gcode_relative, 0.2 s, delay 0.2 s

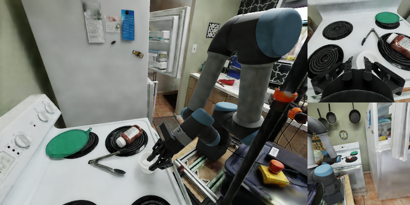R 24 483 78, 24 65 -73, 92 -38 -4, 36. Camera -249 696 539, 71 -53 -46, -57 -82 5

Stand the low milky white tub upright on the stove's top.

G91 G1 X-3.8 Y-8.8 Z33.2 A0.0 B0.0 C0.0 S36.0
